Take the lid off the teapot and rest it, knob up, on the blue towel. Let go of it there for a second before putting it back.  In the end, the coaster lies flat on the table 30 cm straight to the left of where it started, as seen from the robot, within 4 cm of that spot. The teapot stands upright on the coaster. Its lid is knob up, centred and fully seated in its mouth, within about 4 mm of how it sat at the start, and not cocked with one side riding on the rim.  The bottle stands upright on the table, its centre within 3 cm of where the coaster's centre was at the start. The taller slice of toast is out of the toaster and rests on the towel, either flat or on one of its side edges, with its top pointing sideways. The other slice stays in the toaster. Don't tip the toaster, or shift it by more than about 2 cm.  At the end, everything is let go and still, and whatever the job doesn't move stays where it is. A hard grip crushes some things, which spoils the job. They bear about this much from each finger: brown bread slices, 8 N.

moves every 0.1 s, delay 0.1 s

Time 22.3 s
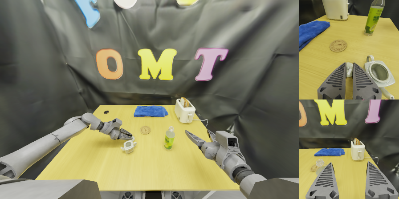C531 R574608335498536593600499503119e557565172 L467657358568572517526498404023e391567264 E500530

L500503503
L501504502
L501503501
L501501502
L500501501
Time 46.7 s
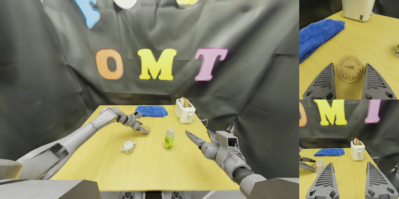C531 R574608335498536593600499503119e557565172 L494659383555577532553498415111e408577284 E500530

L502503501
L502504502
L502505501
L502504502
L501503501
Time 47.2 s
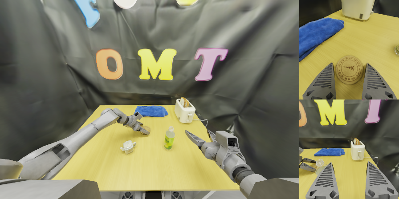C531 R574608335498536593600499503119e557565172 L495662383555577532553498415111e409578285 E500530

L501502501
L500502501
hold
L500502500
L500502500
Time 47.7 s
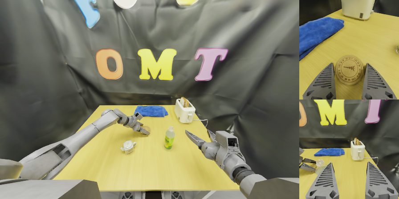C531 R574608335498536593600499503119e557565173 L495663384555577532553498415111e410578285 E500530

L500502500
L500502500
L499503500
L500500500
hold
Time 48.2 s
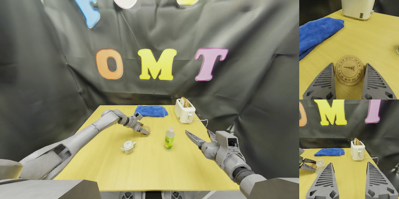C531 R574608335498536593600499503119e557565173 L495663384555577532553498415111e410579285 E500530

L500499499
L499499500
L499500500500500500477
L500500500500500500477
L501500498500500500489
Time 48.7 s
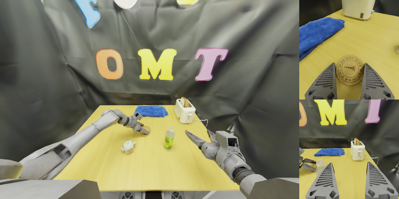C531 R574608335498536593600499503119e557565173 L495663384555577533553499415096e410579285 E500530

L500501498499500500495
L500501498499500500495
L500501499499500500495
L500486499500500500505
L500470499
L501475501
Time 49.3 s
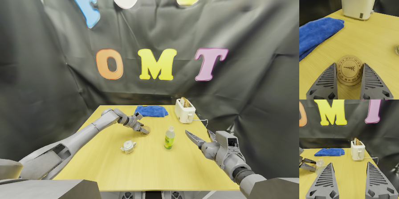C531 R574608335498536593600499503119e557565173 L495660383554577532553498415093e409578285 E500530

L501489502
L501496501
L501496501
L501497500
L501498500
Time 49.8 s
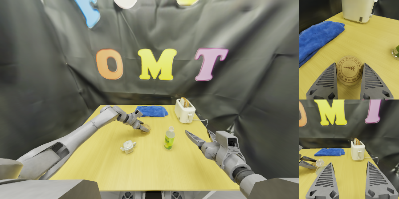C531 R574608335498536593600499503119e557565173 L495656384555577533553499415093e408577285 E500530

hold
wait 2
L485499500
L470500500
L474502500
L473504499499498500500
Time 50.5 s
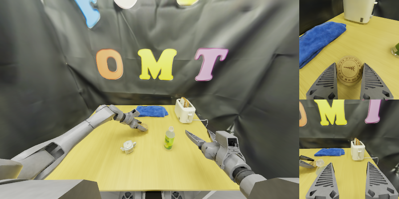C531 R574608335498536593600499503119e557565173 L489655384555577533552499415093e405575283 E500530

L468503499499497500500
L461505498499497501500
L473505497
L472504498500497500500
L467502498500496500500
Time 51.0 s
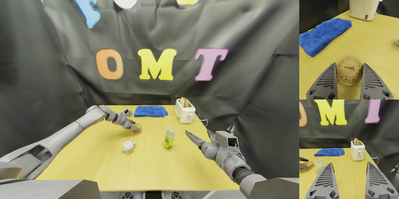C531 R574608335498536593600499503119e557565173 L475655384554577535556499417093e400572278 E500530

L461505497499496501500
L473505497
L472504498499497500500
L467503499500496500500
L461505498500496501500
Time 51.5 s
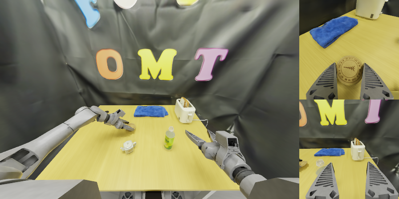C531 R574608335498536593600499503119e557565173 L460654384552577538561499420093e395569273 E500530

L473505496
L472506497499498500500
L467505498499497500500
L461506499499496500500
L473506498
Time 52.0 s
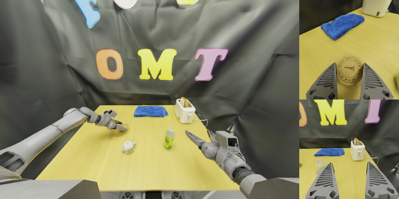C531 R574608335498536593600499503119e557565173 L444655384550577540565498424093e392565268 E500530

L473509498
L471510498500499500500
L468511499e500502497
L473510499
L487508498
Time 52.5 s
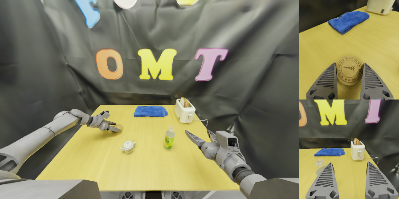C531 R574608335498536593600499503119e557565173 L430658383549577541566498425093e391564267 E500530

L489506500
L487507500
L487507500
L490506500
L491505500
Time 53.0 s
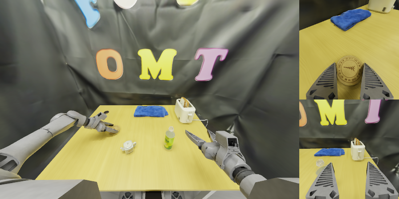C531 R574608335498536593600499503119e557565173 L424661383549577541566498425093e391564268 E500530

L492505500
L493504500
L494504500
L494505500
L494505500
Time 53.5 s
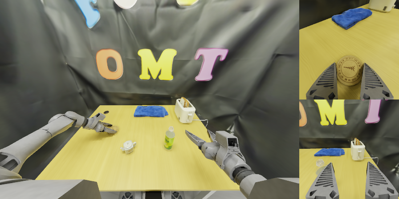C531 R574608335498536593600499503119e557565173 L421662383549577541566498425093e391564268 E500530

L496503500
L498502500
L499502499
L499502499
L499502499
L499502499
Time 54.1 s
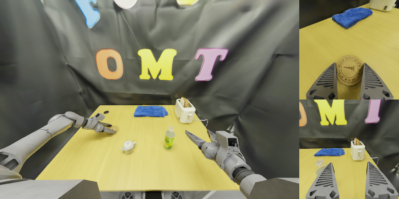C531 R574608335498536593600499503119e557565173 L420662383549577541566498425093e391564269 E500530

hold
hold
L500501500500499500520
L500501500500499500520
L500500500500499500512
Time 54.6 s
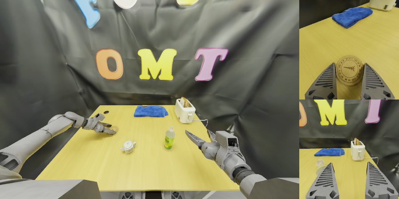C531 R574608335498536593600499503119e557565173 L420663383549577541566498425104e391564268 E500530

hold
hold
hold
L500485501500500500495
L500470500500500500495
L506461490500501500500
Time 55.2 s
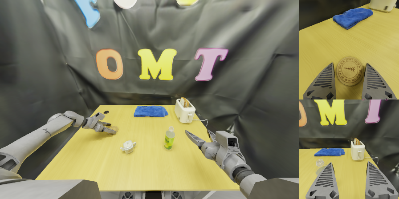C531 R574608335498536593600499503119e557565173 L420659383548577542567498426107e390563267 E500530

L513461478499503501500
L517479469499504501500
L518494466499504501500
L520502462498504501500
L513504475498502501500
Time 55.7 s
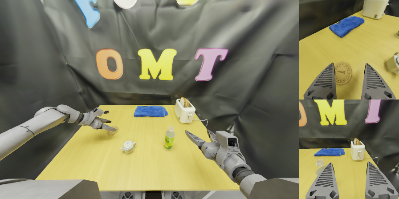C531 R574608335498536593600499503119e557565173 L427644374550576541564500423106e386555257 E500530

L514505475498502500500
L518498472499503500500
L522499465499504500500
L514504475498503500500e500505485
L514505474498503500500e501506485
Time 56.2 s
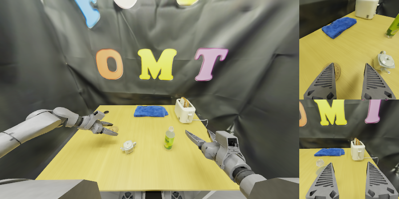C531 R574608335498536593600499503119e557565173 L435642362552576538560499420106e384553247 E500530

L518498473499503500500
L522499466499504500500
L513503477
L513503477499502501500
L516498474500502501500
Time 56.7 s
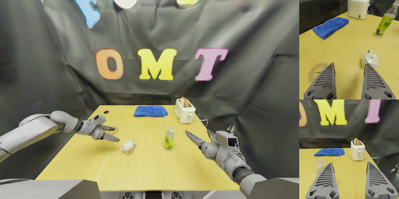C531 R574608335498536593600499503119e557565173 L443640351554576535556499417106e384554239 E500530

L521498466499503500500
L512502477
L512503479499502501500
L514500479500503501500
L516500477499503500500
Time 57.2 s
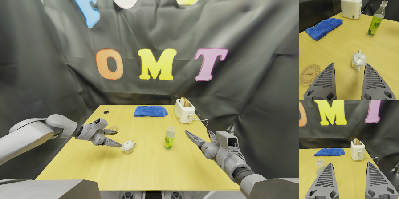C531 R574608335498536593600499503119e557565173 L451638340555577533552499415106e384554232 E500530

L512500481
L507501488
L506506496500501501500
L506508500
L505506503
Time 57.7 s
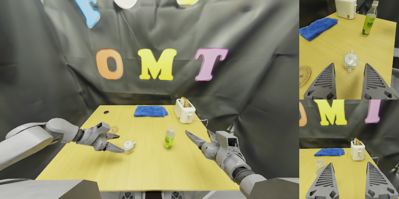C531 R574608335498536593600499503119e557565173 L457639333556577530550497414106e385554228 E500530

L504504504
L503503503
L503503503
L503504502
L503503502
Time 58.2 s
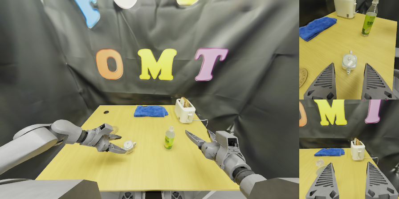C531 R574608335498536593600499503119e557565173 L459642333556577530550498413106e385555230 E500530

L502503502
L501502502
L499500503
L498500503
L498500502
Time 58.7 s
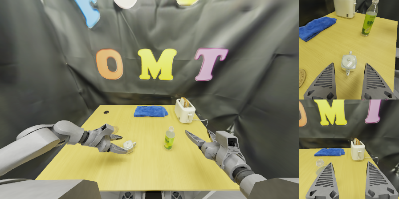C531 R574608335498536593600499503119e557565173 L461643334556577530550498413106e385556231 E500530

L498500501
L498500501
hold
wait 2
L501502501
L503504502
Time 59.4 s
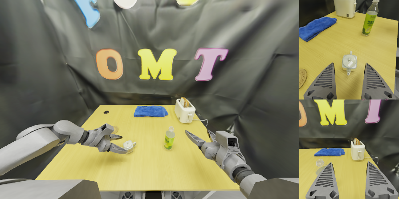C531 R574608335498536593600499503119e557565173 L460643334556577531550498413106e385556231 E500530

L503504503
L503503504
L503504503501501500500
L502504504
L503503504
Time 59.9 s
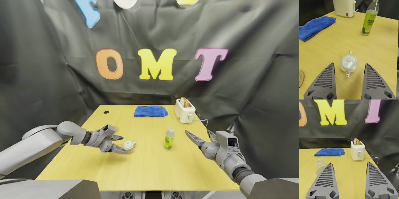C531 R574608335498536593600499503119e557565173 L462645334556577530549498413106e385557233 E500530

L503502504
L503503504
L502504504
L502503504
L503503504
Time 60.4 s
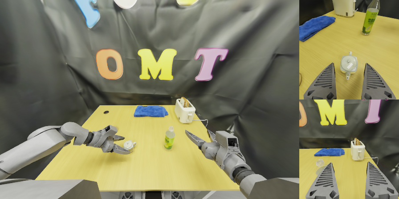C531 R574608335498536593600499503119e557565173 L464647335556577530549498413106e385558235 E500530

L503503504
L503503505
L501501504
L501501504
L502503503
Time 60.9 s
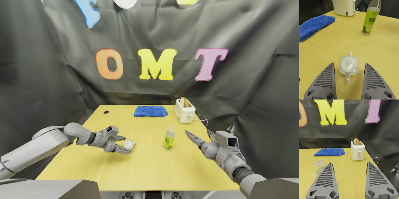C531 R574608335498536593600499503119e557565173 L465649336556577530549498413106e386559236 E500530

L503504503
L503503504
L503503504
L503503504
L503503504
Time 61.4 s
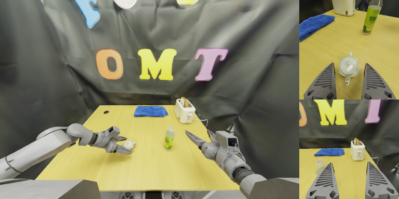C531 R574608335498536593600499503119e557565173 L467651337556577530549499413106e386560238 E500530

L503503505
L503503505
L503503505
L503503504
L503503504
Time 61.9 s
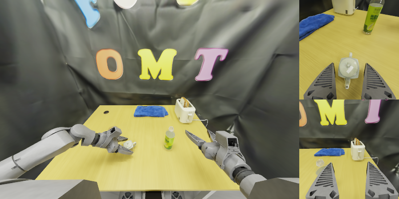C531 R574608335498536593600499503119e557565172 L468653338556577530549499413106e386561240 E500530

L503503504
L503503504
L502502504
L501500503
L501500503
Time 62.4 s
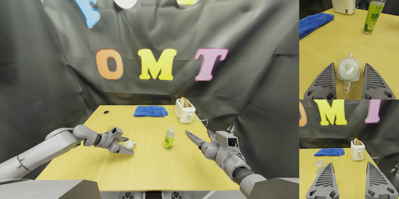C531 R574608335498536593600499503119e557565173 L469655339556577530549499413106e387562241 E500530

L501500502
hold
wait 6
L500500500500501500495
L500500500500501500495
L500500499499501500494
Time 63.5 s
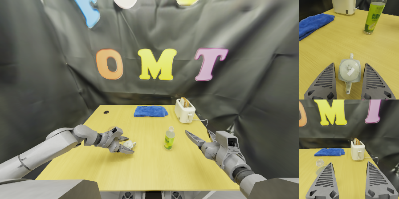C531 R574608335498536593600499503119e557565173 L469655340556577531549499413102e387563241 E500530

L500500498499500500494
L500500499500500500494
L501500499500500500494
L501500499500500500494
L501500499500500500494
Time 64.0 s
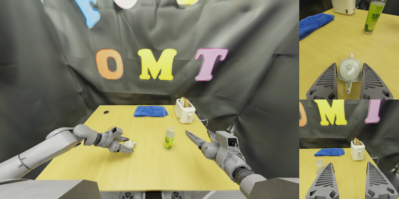C531 R574608335498536593600499503119e557565173 L469655340556577530549499413091e387563242 E500530

L500500500500500500494
L500500500500500500494
L500500500500500500494
L500500500500500500494
L500500500500500500494
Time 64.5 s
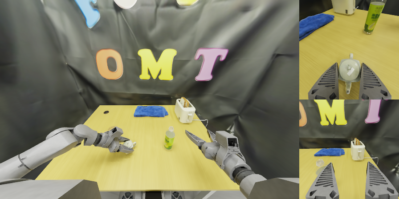C531 R574608335498536593600499503119e557565173 L469655340556577530549499413081e387562242 E500530

L500500500500500500495
L500500500500500500495
L500493500500500500507
L500486500
L501481499
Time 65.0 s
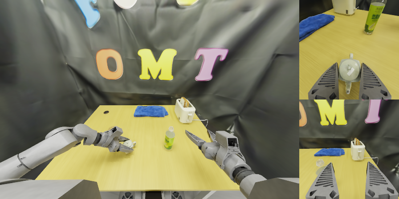C531 R574608335498536593600499503119e557565173 L469653340555577531549500413081e387562241 E500530

L502481497
L502489497
L502497497
L502499498
L502499498
